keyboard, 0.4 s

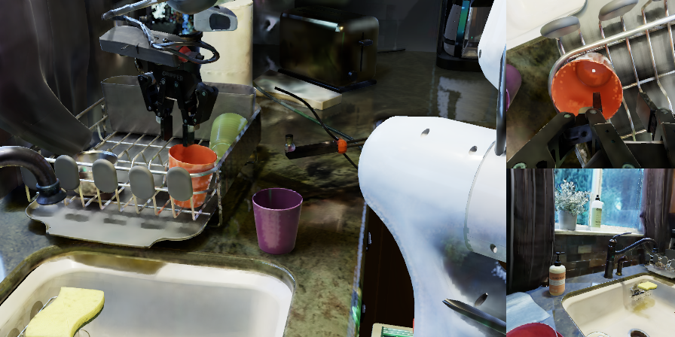R -118 387 1023, -3 100 1, -83 -3 55, 40. Camera 545, 0 40 92, 100 0 0

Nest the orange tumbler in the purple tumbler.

> f11 x1
